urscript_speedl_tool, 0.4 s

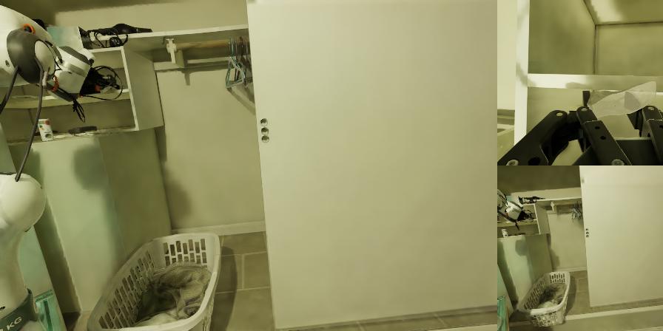R -631 -162 1207, 22 32 92, -98 3 22, 38. Camera 859, -2 22 97, 100 9 0

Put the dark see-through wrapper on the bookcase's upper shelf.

speedl(in_tool([0.000, -0.001, 0.001, 0.00, -0.01, 0.00]), a=5)
rq_move(254)
